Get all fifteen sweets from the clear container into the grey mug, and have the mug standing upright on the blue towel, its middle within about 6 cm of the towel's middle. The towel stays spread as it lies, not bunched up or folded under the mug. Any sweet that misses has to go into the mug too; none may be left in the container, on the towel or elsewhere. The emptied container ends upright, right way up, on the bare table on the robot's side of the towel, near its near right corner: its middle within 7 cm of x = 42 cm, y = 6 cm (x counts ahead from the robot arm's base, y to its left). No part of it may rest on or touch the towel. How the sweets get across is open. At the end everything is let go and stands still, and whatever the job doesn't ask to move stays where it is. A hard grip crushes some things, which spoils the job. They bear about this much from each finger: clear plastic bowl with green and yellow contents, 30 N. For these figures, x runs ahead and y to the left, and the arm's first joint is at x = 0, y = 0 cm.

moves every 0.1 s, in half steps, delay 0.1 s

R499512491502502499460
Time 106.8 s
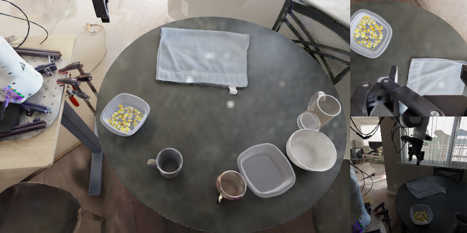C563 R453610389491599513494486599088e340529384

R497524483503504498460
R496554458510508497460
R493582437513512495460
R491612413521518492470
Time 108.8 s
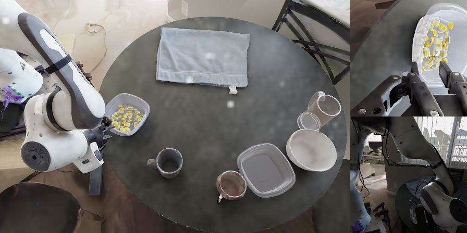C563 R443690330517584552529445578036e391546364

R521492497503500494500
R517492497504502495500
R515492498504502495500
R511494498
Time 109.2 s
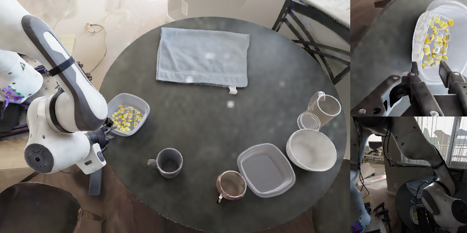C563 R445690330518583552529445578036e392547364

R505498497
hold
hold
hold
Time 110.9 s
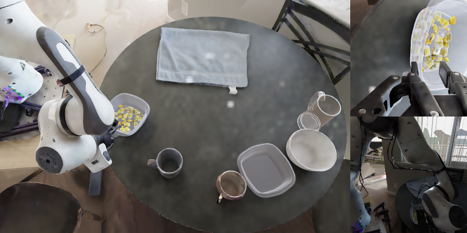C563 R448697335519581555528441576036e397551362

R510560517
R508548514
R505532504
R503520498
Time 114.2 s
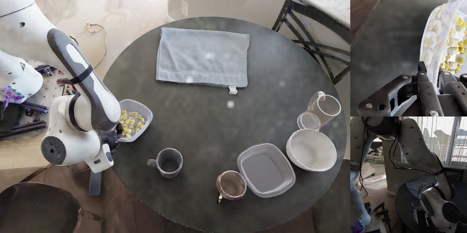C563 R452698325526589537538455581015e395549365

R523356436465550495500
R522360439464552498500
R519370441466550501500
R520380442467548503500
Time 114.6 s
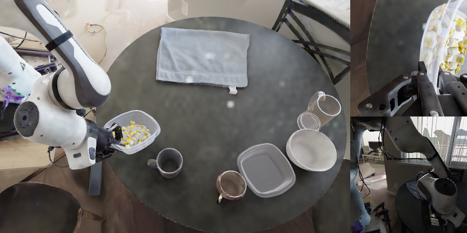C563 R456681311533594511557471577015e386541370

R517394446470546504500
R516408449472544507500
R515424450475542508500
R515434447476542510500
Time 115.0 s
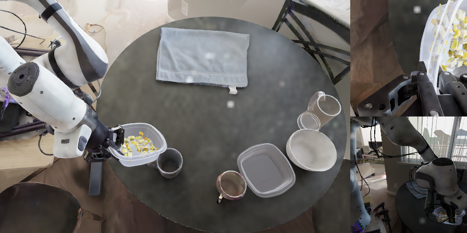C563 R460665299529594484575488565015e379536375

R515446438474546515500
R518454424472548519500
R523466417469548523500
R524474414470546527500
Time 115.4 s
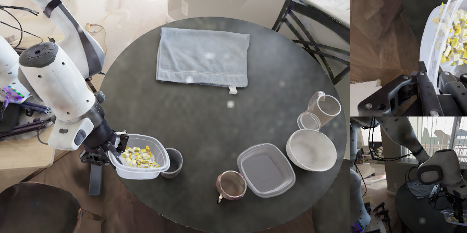C563 R461657289519592467588499548015e382537381

R520482428473536525500
R517484442478528522500
R511486463485518518500
R504486479491512512500
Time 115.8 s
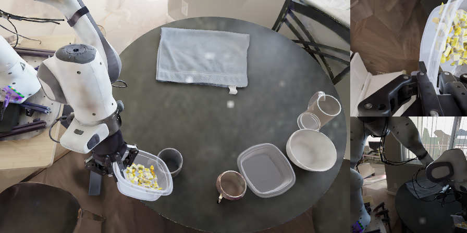C563 R464656280505589454594511532015e395545388

R501484490496508509500
R499482498500506507500
R498482501501504506500
R498482504503504505500
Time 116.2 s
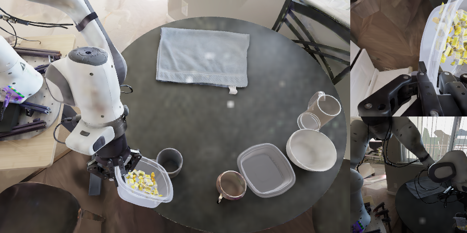C563 R465656277502587451595515529015e399548390

R499486505
R499494505
R499500505
R498502504
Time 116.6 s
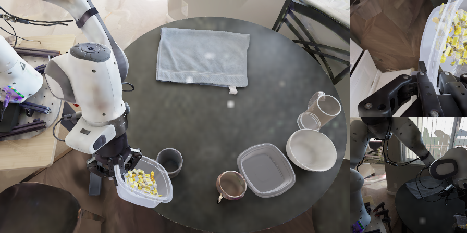C563 R465654278500588452595516528015e398548391

R498502501
R497502499
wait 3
R504498502495498503500
R507494505492498507500
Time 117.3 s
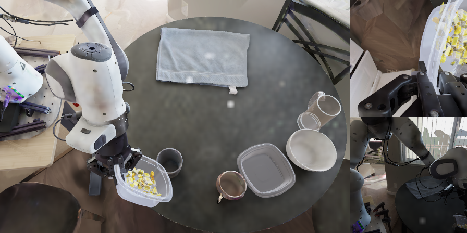C563 R465654278499588452595516528015e398548392

R517488513486498515500
R526484520478498522500
R538480526471500529500
R547480528464500533500
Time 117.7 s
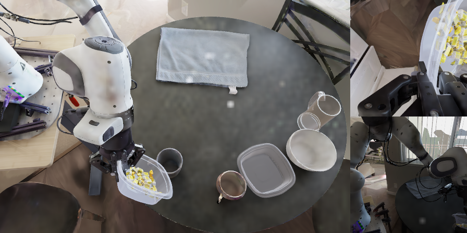C563 R466652281494585447593525528015e400551397

R547482528461500532500
R544482523461500532500
R538484517464500530500
R534482515467500526500
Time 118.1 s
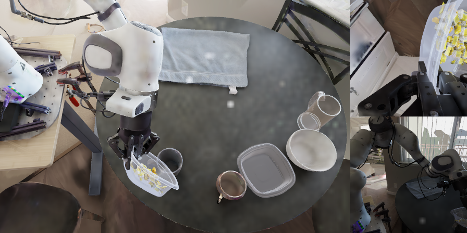C563 R472650287482573435587543523015e406560409

R532484511470500524500
R529484511475500521500
R524488509478500518500
R521490508481500516500
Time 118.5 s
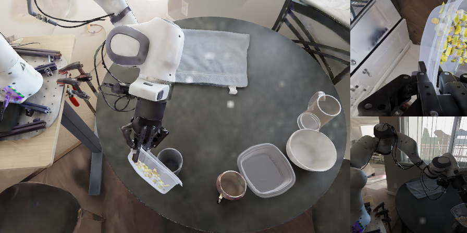C563 R477648291474561425581555517015e410570416

R518492508485500514500
R516494507488500512500
R516496507490500511500
R514498508490500511500
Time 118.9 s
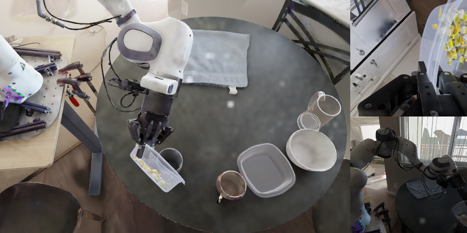C563 R480647293470553420577562512015e412576420

R514498508492500510500
R515500510492500510500
R515502510492500510500
R515502510492500510500
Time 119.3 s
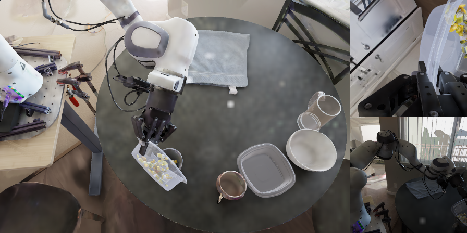C563 R481646294468548418575565509015e413579421

R513504511492500510500
R513504511493502511500
R513506511493502511500
R515508510493500511500
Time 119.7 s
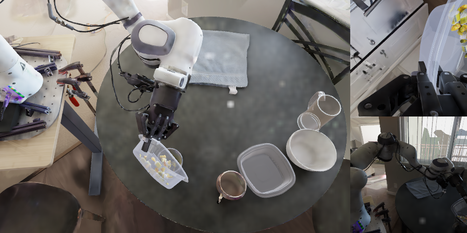C563 R483645296466543416572569506015e414583422

R516510512492500510500
R516512512493500511500
R517514513493500511500
R517516513493500511500
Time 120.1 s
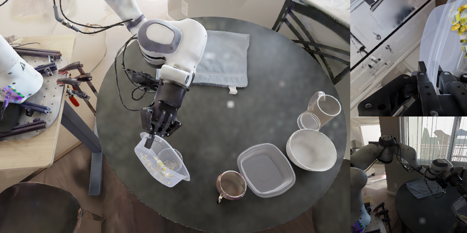C563 R485644298464537414569572502015e415587423

R518518515491500512500
R519520517490500515500
R523520519488500516500
R524520521487500517500
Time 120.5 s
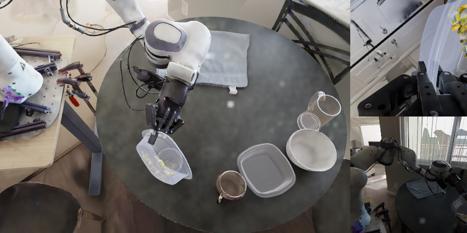C563 R487644301462529412565576497015e416592424

R524520518487500517500
R523522516488502516500
R519522509492502514500
R515524503497502511500
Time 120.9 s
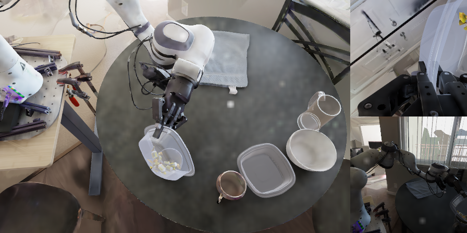C563 R490644305460519410559580490015e416598425

R511522496500502507500
R506522490505502504500
R505522488506502503500
R503522489506502503500
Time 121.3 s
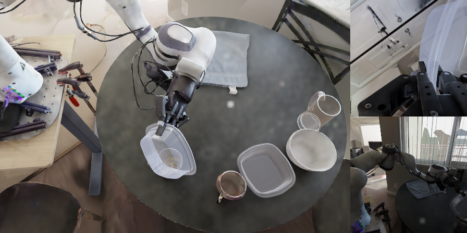C563 R491644306460514409557581487015e417601424

R502522492506502503500
R502520492506500503500
R502514496
R500508500
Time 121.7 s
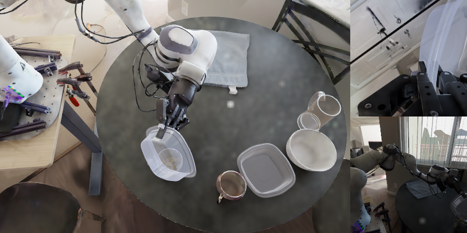C563 R491646305459515410556582488015e418601423

R501504502
hold
hold
hold
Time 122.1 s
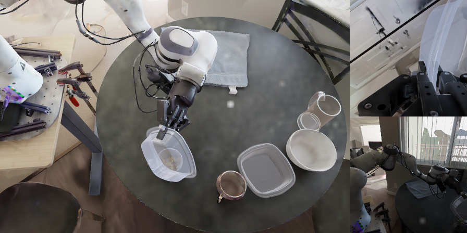C563 R492647304459515410556582489015e418602422

hold
hold
hold
hold
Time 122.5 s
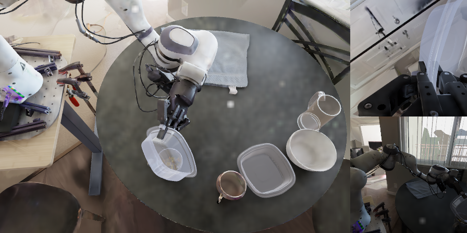C563 R492646305460516410556582490015e418601422

R495500499
R495500499
hold
hold
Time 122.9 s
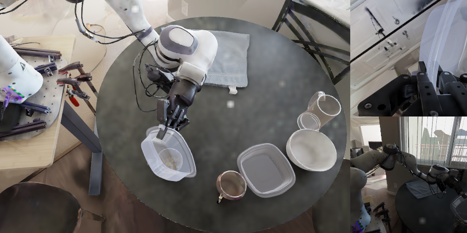C563 R491646305459516410556582490015e418600422

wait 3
R500488504
R500478507502498499500
R493464523513492499500
R484452537525488499500
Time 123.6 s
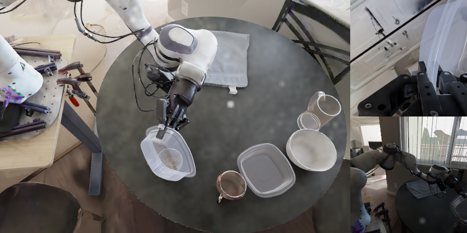C563 R492645305460517410556583491015e417597424

R470462564544480500500
R455476586558474501500
R442514603572468500500
R432546614579464500500
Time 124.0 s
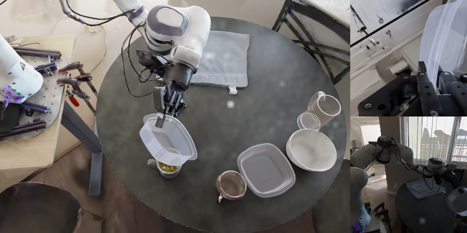C563 R491641313470533411555583512015e410584428

R427572617584464502500
R425588618588464500500
R430596618591466500500
R432596618592466499500
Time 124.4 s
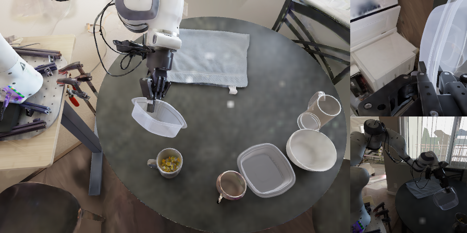C563 R483650330485563424545573551015e395561427

R437590618591466498500
R440584619591468498500
R442580615590468499500
R447576607587470498500
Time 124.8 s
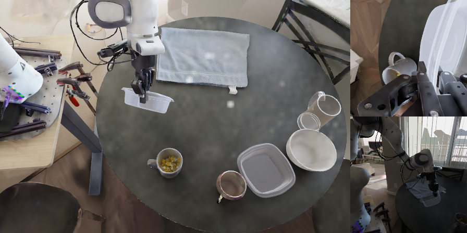C563 R473667352495591459526540588015e384542410

R450570597584472497500
R451568587580472497500
R451570579573474499500
R453576574569474499500
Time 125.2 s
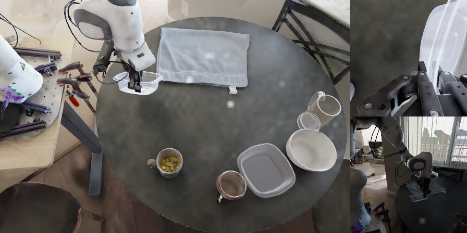C563 R467676368499600496510504599015e381537396

R451580570566474501500
R451584570565476504500
R458584559559478505500
R465586551553482508500
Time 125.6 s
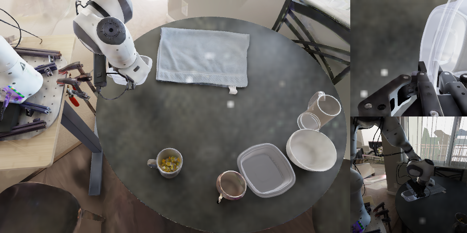C563 R459685383497595530492470595015e384538392

R480588537543488507500
R490590527536492507500
R500594512526498505500
R505598501519502505500
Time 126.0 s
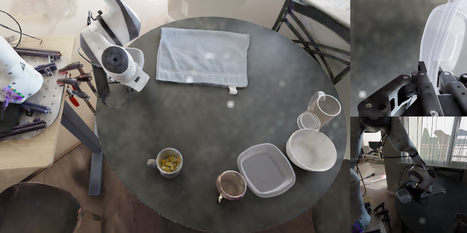C563 R453693392490587549481450585015e392543390

R508592490512506505500
R510584485507510505500
R509568481506512506500
R511554480505512504500
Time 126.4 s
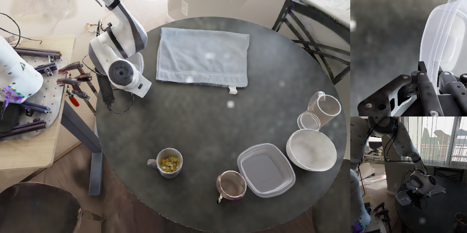C563 R453702395488584553479446581015e400549390

R510542478505512504500
R508534479505512504500
R506532478505512504500
R504532479505512504500
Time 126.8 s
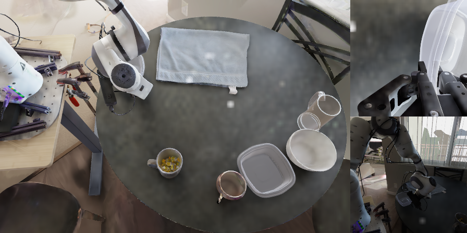C563 R453703394488584553479446581015e402551390

R504532479505512504521
R502530480503510505521
R500526484502508503518
R498518489499504503509
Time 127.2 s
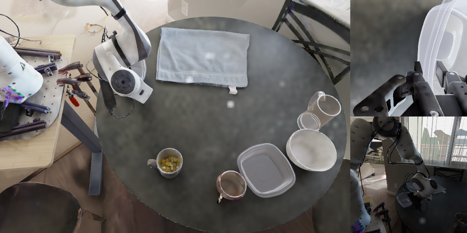C563 R454706393489583555483444581031e404553389

R498508497
hold
R499494503
R499492503
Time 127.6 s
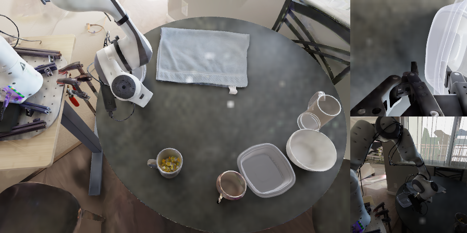C563 R454708392489583555484444581036e406555389

R497494502
R497494502
R497494502
R497494502
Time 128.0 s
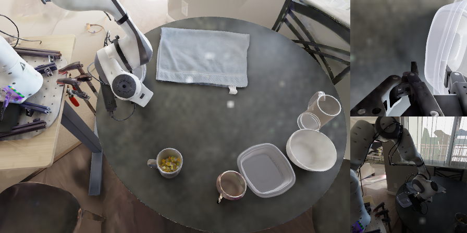C563 R454708392489583555484444581036e406555390

R497494502
R496494500
R496496500
R496496500
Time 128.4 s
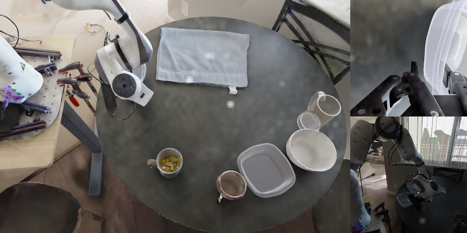C563 R455708392489583555484444581036e406555390

R496498500
hold
hold
hold
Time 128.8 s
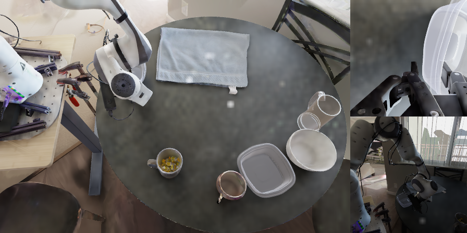C563 R454707392489583555484444581036e405554390

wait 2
R501494495
R503486489
R505466476
R505446465
R504420456
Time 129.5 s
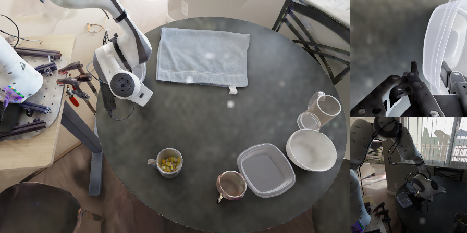C563 R455705390490583555485444582036e404553389

R504400451
R513398435495492496500
R523404420489490493500
R538428390481484488500
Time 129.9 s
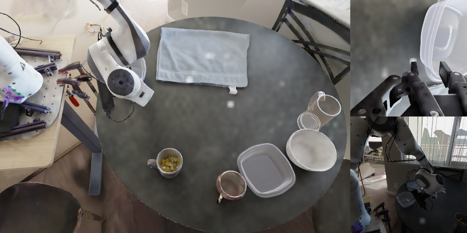C563 R458693382491584553483446583036e398547387

R552448368476480486500
R568468342469476483500
R581484325464474482500
R587492317462470478500
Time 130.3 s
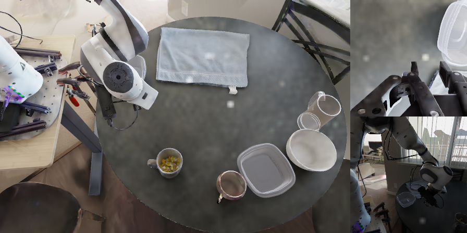C563 R465683364495591542473458587036e393544383

R590500313460468479500
R591506310460466479500
R592510309458466480500
R587512324462468483500
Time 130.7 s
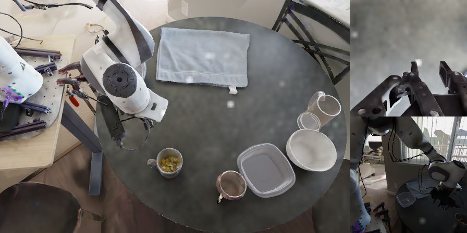C563 R477678338504597524459479589036e396546380

R581512337464470486500
R565514374472476491500
R552516402478480494500
R536520439485484497500
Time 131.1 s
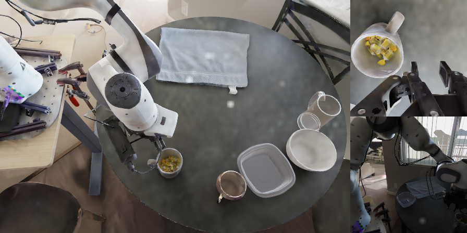C563 R486677317511599510450497587036e401551376

R525520460488486500500
R517520474492488502500
R514518480495490503500
R512518481495490503500
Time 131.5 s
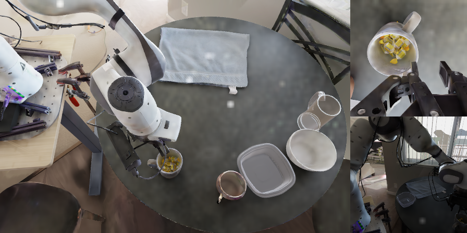C563 R489677313513599507448500585036e403553375

R510518482495490503500
R510516485497492502500
R507514489
R506508494
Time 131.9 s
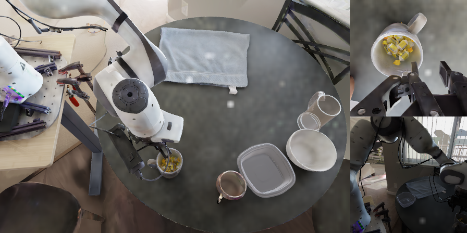C563 R490679311511599506445502583036e405555375

hold
R501496502
R499494503
R498494504
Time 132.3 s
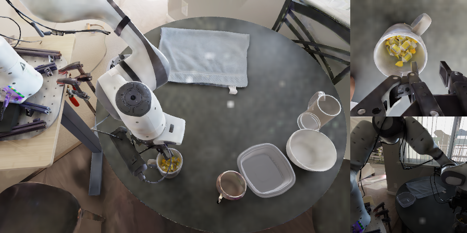C563 R491680310511599505444502583036e406556374

R498496504
R496496505
R496496505
R496496505
R496496505
R496496505
R496496505
R496498505
R496500505
R495500503
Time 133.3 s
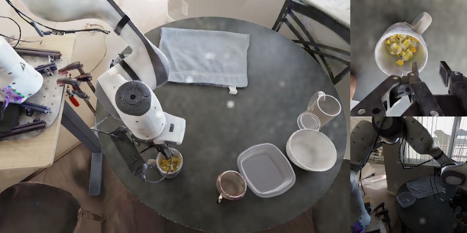C563 R491679310511599505444502583036e405556374

R495500503
hold
hold
hold
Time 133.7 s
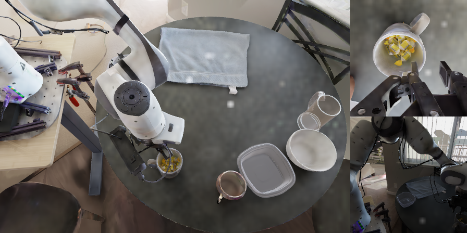C563 R490679311511599506444502583036e405555374

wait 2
R502508499
R502514499
R503528498
R504542495
R508558490
